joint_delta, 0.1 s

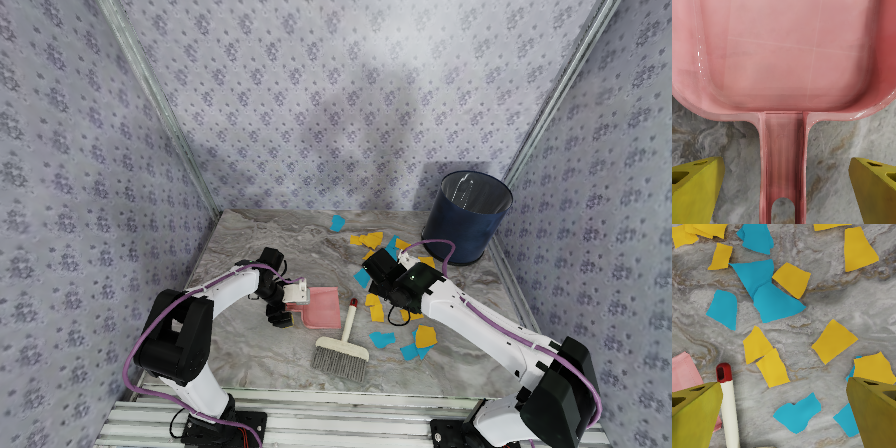R joints 42 89 76 -58 24 60, 300 -127 165, 50 -11 -86, -37 -93 -9, 78. L joints -14 100 61 -44 19 69, 303 185 33, 4 -33 -94, -99 -13 0, 78. Camera -65 9 831, 68 4 -73, 4 -100 -2

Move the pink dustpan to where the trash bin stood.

R546537487461490521501 L498502501475500499501
